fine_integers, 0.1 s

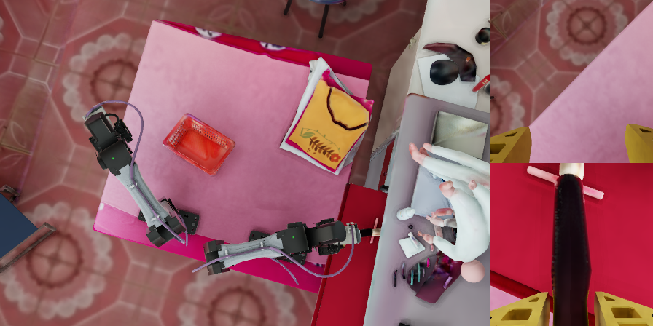R 76 -357 195, 24 -60 -77, -92 -38 0, 23. L 179 391 287, 36 40 -84, 75 -66 0, 54. Camera -100 -104 1957, 18 5 -98, 27 -96 0
7560,-35730,19456,21924,-14674,7957,2279,17892,39062,28659,-25687,-11552,-7476,5405

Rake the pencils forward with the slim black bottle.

5939,-31485,17221,23250,-14679,6888,0,17899,39065,28682,-25676,-11545,-7498,5470
